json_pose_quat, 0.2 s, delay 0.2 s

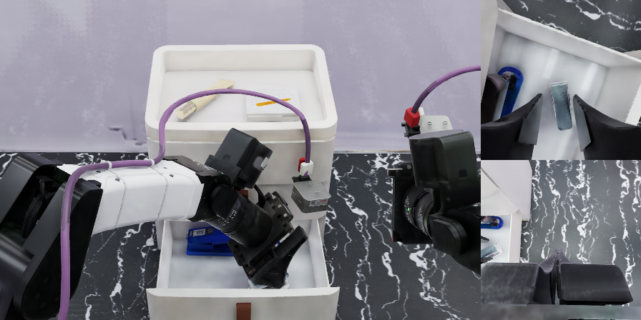R 392 -227 157, 86 0 -52, 0 -100 1, 0. L 403 -53 45, 22 -62 -75, -94 -34 1, 44. Camera -241 5 737, 80 -1 -60, 0 -100 1
{"right": {"position": [0.392, -0.227, 0.157], "rotation": [0.003, 0.871, 0.005, 0.491], "gripper": 0.000}, "left": {"position": [0.403, -0.053, 0.045], "rotation": [0.205, 0.769, -0.535, 0.284], "gripper": 0.044}}

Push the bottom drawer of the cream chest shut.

{"right": {"position": [0.318, -0.160, 0.143], "rotation": [0.011, 0.837, -0.037, 0.546]}, "left": {"position": [0.384, -0.042, 0.123], "rotation": [0.207, 0.770, -0.541, 0.267]}}
